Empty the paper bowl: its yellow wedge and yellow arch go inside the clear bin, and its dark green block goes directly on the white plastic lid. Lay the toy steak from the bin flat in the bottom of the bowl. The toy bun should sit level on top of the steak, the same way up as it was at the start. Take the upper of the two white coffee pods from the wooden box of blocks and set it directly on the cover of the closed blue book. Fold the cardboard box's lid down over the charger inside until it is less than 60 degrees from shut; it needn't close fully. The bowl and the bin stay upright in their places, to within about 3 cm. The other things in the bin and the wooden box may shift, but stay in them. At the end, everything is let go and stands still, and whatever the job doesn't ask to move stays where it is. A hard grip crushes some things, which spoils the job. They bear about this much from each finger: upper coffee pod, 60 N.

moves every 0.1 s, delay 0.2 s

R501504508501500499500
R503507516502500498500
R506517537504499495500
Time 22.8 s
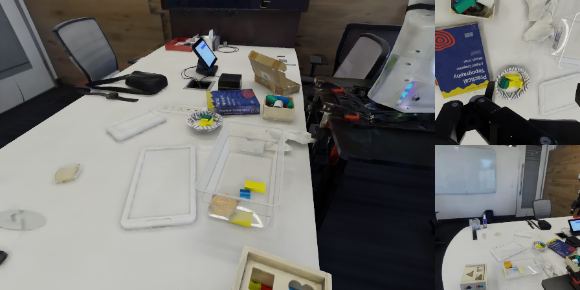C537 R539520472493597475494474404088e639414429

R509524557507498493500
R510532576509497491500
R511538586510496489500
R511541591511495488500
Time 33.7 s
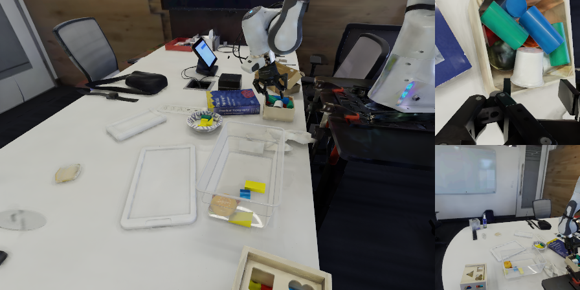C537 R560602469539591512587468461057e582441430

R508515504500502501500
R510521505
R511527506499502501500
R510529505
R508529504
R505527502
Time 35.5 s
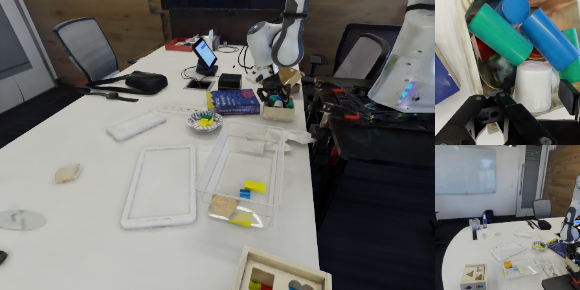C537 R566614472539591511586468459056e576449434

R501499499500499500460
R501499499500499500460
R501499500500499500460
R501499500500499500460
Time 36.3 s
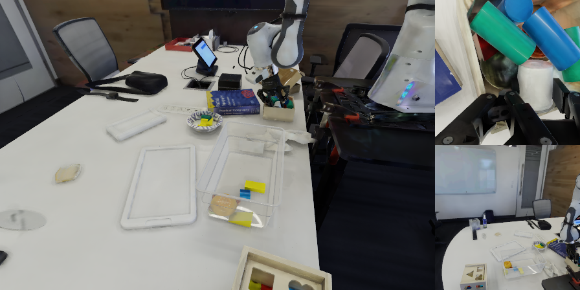C537 R565614472538592511586469460041e576449434

hold
hold
hold
hold
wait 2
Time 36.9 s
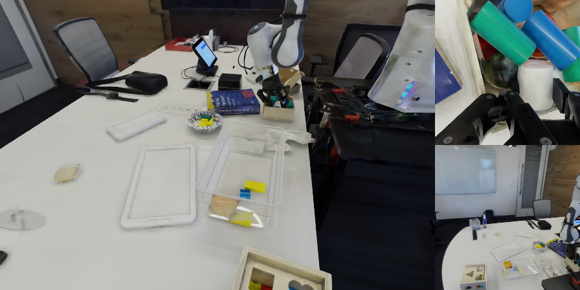C537 R565614472538592511586469460041e576449433

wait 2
R498492499
R495485498
R492477498
R490469498
R488459498
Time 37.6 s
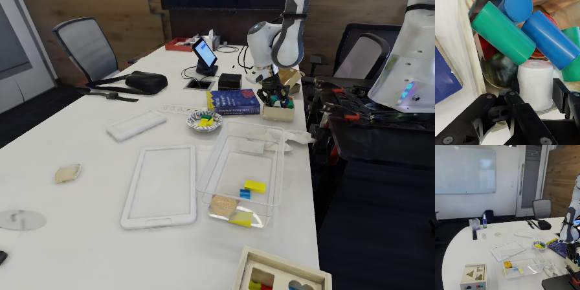C537 R564613472537592512587470460041e577447433

R488453499
R491456499
R494463500
R499475500
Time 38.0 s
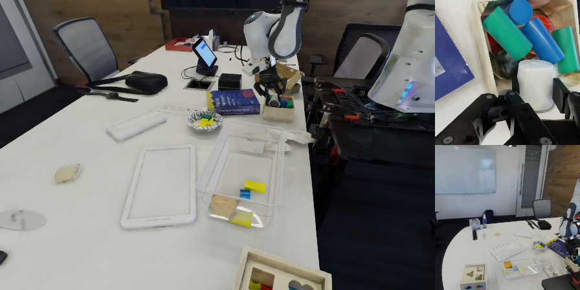C537 R560605472537592512586470459041e580443431

R502484500
R504491501
R504493501
R503493502
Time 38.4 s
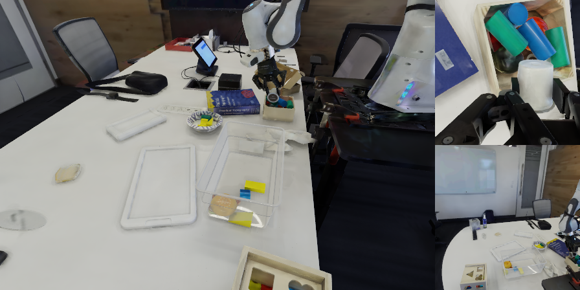C537 R559599471537592511586471459041e585438430

R502493502
R501493502
R500495502
R500496502
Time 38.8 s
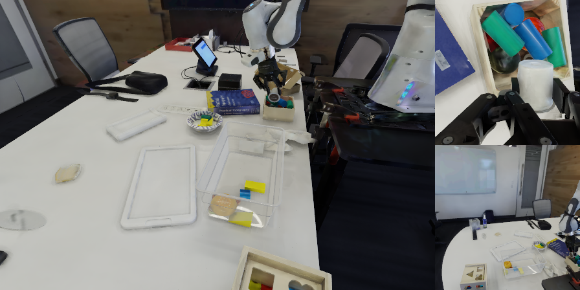C537 R560598471538592510586469459041e585438430

R500499502
hold
hold
hold
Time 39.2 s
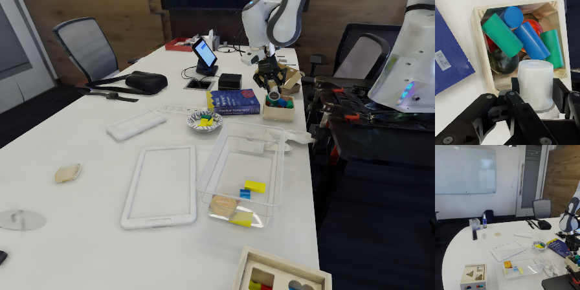C537 R559597472538592511586469460041e586437431

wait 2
R493501505499501502490
R486500509498501504490
R468499520496501509490
R451498528493501513490
R435497537490501518490
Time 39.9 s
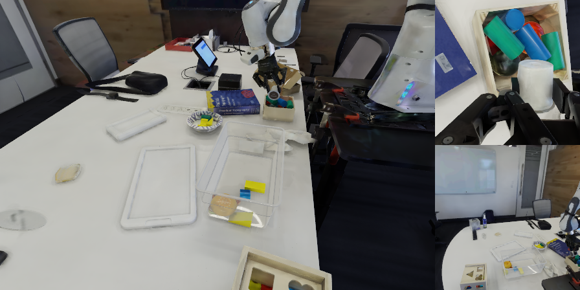C537 R558596473537592511586470460041e586437432

R425497542488501521490
R422500544488501522490
R423503543489500522490
R430512535490500519490
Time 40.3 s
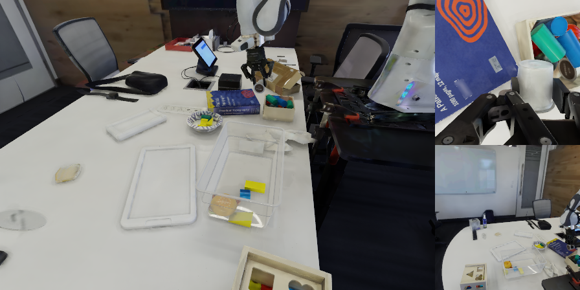C537 R540592486520598502590483460041e588438442

R436519528491500517490
R447532519493500514490
R455541512494500512490
R467546505495500508490
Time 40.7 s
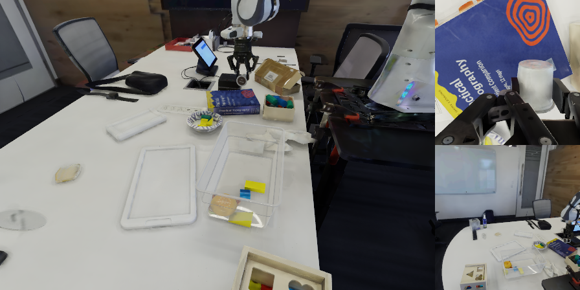C537 R524592497504600494592494461041e588444452

R475547500496500506490
R481540498497500505490
R484533498498500505490
R486523498498500504490
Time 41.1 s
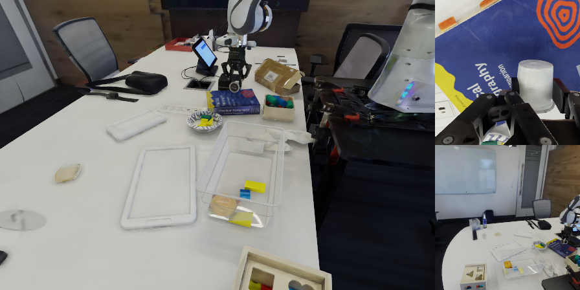C537 R519601498500600492592496462041e585451457

R487515499498501504490
R488510499498501504490
R489508499498501504490
R490508498498501504490
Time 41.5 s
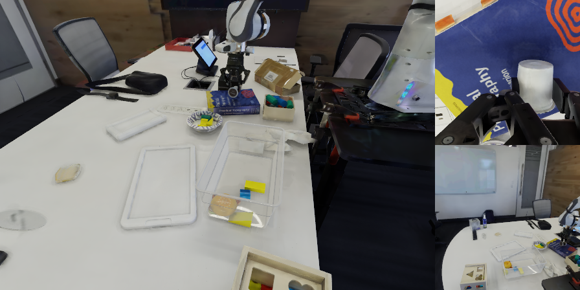C537 R518606498500600491592497462041e582455459

R491509497498501504490
R493509498499500503520
R496507499499500502520
R497504500500500501520
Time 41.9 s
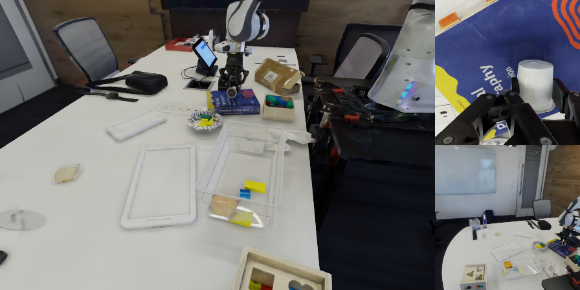C537 R516607498497599490592499461041e582456459

R498501500500500501513
hold
hold
R501498500
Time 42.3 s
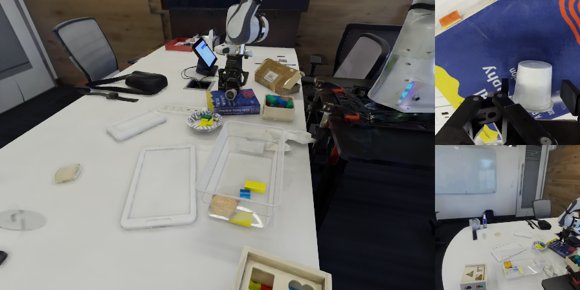C537 R515609498496599490592500461061e582457460

R502498500
R502498500
R501499500
R501499499
R501498499
R501498499
R501499499
R501499499
R501499499
R501499499
R501499499
R501499499
R501499499
R502499500
R502499499
R502499499
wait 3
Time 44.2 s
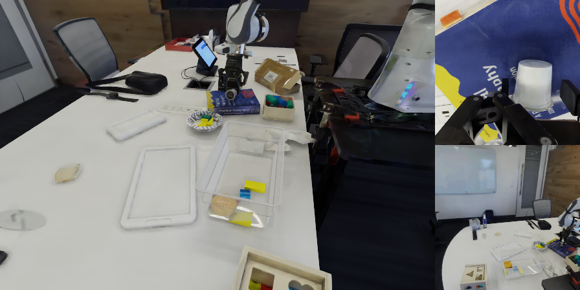C537 R515608497496599490592500461061e582457460

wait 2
R500491502
R500482503
R499475499
R499471495
R491477478501499498500
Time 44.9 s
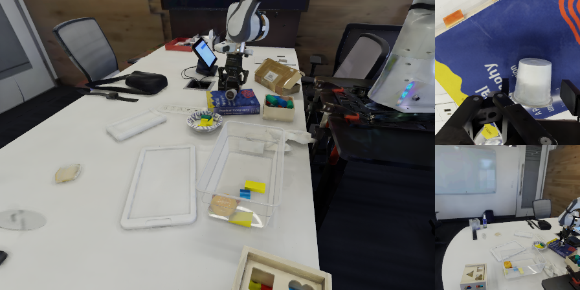C537 R514605498495599491592501461061e583455459

R483484461502498497500
R473492442504498496494
R467497431506498495494
R464500430508498495492
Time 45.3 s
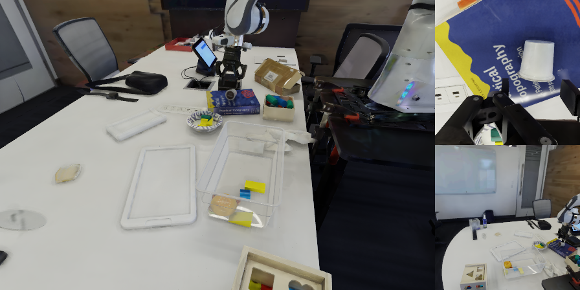C537 R510599492494599491593502463060e583451455

R462501432509499495500
R461503437509499496495
R459505441510499497500
R458511447509499497495
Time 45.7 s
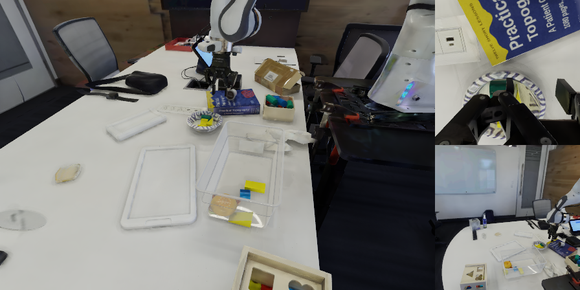C537 R498598464498600496594501467051e577451440

R459517451509499496500
R464526463508500496500
R468533473508500496500
R477540490507501497500
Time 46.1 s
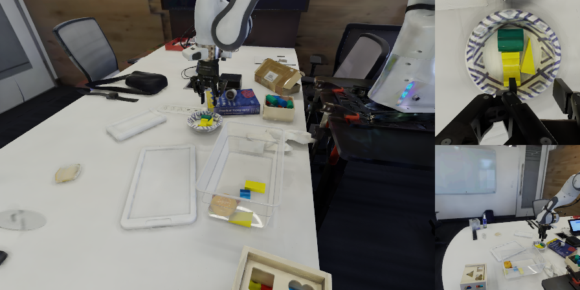C537 R488599444499600501595502470046e572454428

R484544503506501497500
R490540511505501498500
R491533513504501498500
R491522511504501499500
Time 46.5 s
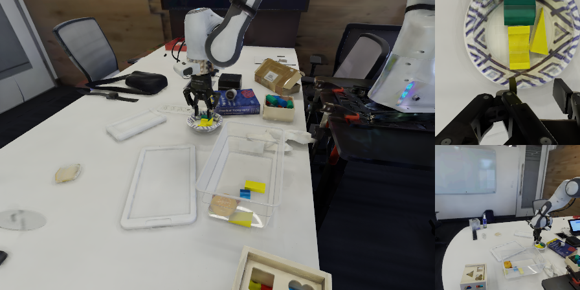C537 R484609439501600503595500470046e567462423

R490514508504501500500
R490509507503501500500
R491507507503501500500
R492507507503501500500
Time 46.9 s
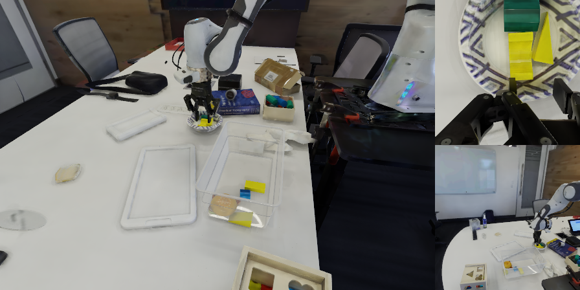C537 R484612440502600504595500470046e566466423

R493508507503501500500
R495508506503501500500
R497506504
R498503502
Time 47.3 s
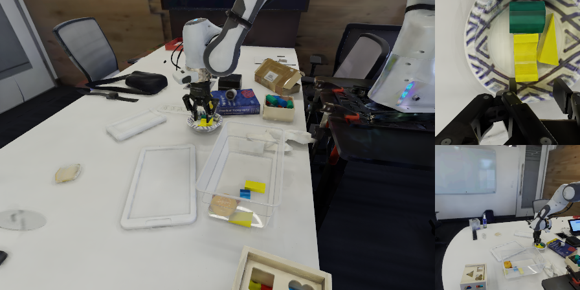C537 R483613441501600506595501470046e565467423

hold
hold
R501498499
R502498499
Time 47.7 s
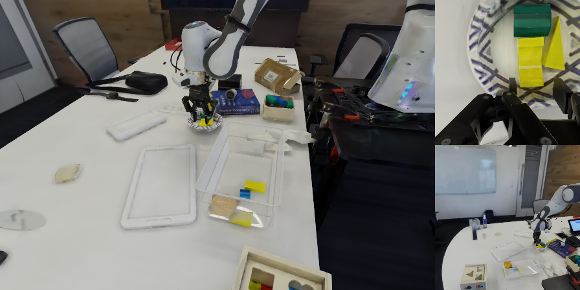C537 R482615442501600507595501469046e564469423

R502498499
R502498499
R502498499
R502499499
R502499499
R502499500
R502499500
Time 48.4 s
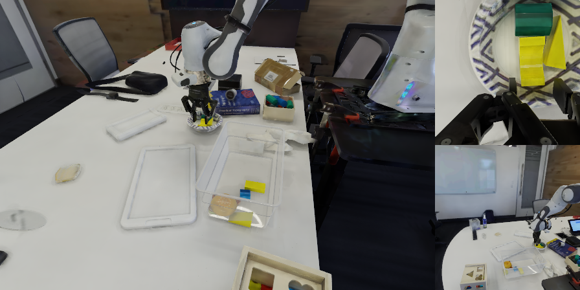C537 R482615442501600507595501470046e564469423

R502499500
R502499500
R502499499
R502503499
R501507498499501499500
R501511498
R500514499
R498517499
R497519499
R495519500
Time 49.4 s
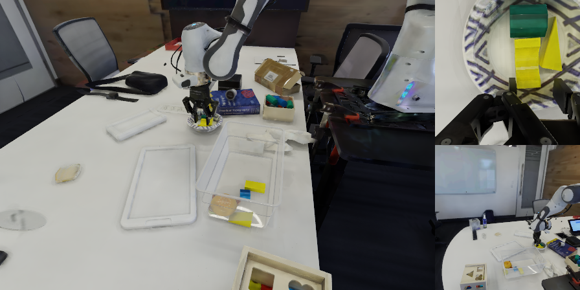C537 R484616442503600507595499469046e564470423

R493519500
R491515500
R491513500
R493513499
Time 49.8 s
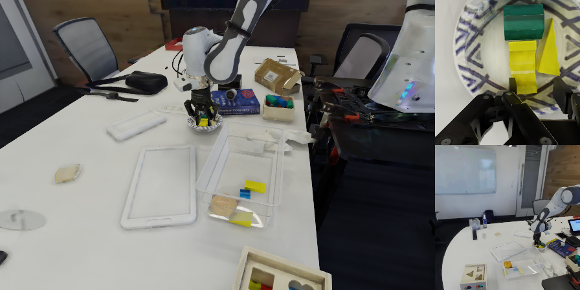C537 R484618442504600507595499469046e564471423

R493513499
R495513499
R498512499
R501511498499500500460
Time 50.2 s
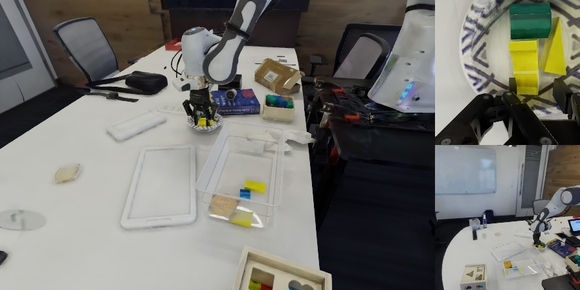C537 R482619442502600507595500469046e563473423

R505509497499500499460
R504506497499500500460
R498498498499500501467
R497496498499500501470
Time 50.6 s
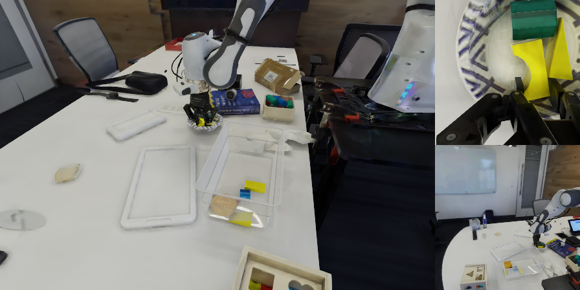C537 R483623442503600507595500469030e563475423

R497496498499500501470
R497496498499500501470
R497496498
R498496498
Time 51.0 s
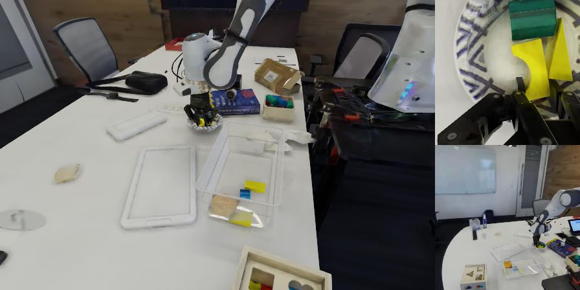C537 R483623442503600507595500469030e563475423

R499497499
R500497500
R500497501
R501497501
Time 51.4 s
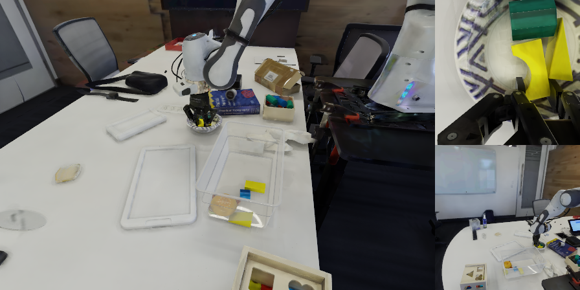C537 R482623441502600507595500469030e563475424

R501497501
R501497501
R501497501
R501498501
R502498501
R503499501
R503500500
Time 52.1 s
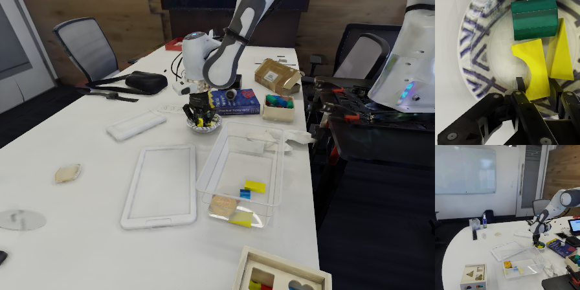C537 R482622442501600507595501469030e563475424

R503500500
R503500500
R503500500
R502499500
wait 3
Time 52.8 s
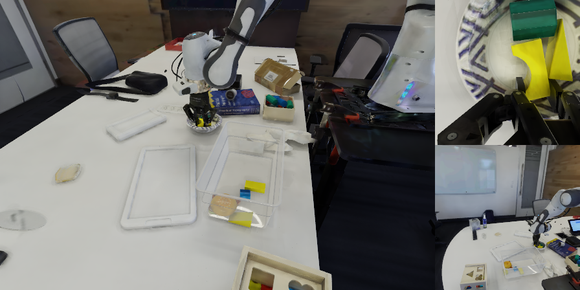C537 R482622442502600506595500469030e563475424

hold
hold
hold
hold
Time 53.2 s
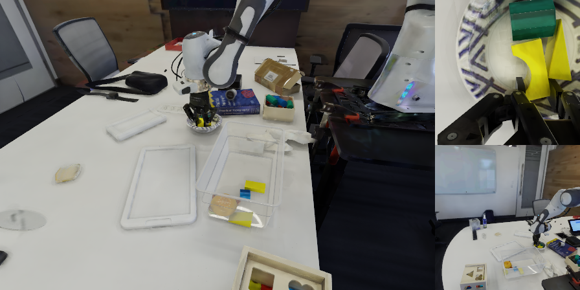C537 R482622442502600506595500469030e563474424

R501493500
R501485499
R501476498
R501469498
R503455495
R504444492
R512432481
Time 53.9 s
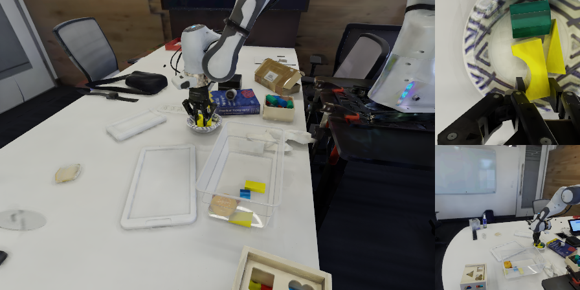C537 R482614441502600506595500469030e565468423

R520424471
R534430455
R545438444
R556456436
